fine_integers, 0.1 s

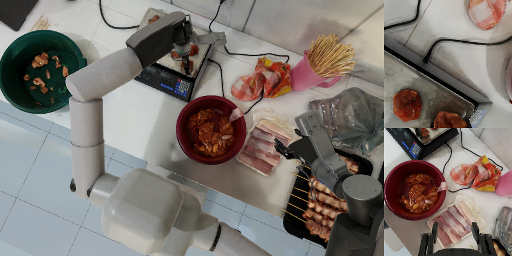R 343 -273 408, 39 35 -85, 73 -68 6, 55. L 530 119 127, -3 -7 -100, -84 -54 6, 50. Camera 190 -41 1078, 11 4 -99, 38 -93 0
34333,-27265,40796,-26262,-11774,-7796,5539,53038,11933,12657,26938,-14643,177,4996

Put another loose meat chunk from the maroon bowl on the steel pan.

34337,-27268,40811,-26275,-11754,-7776,5558,52798,11697,12643,26777,-14695,113,5881
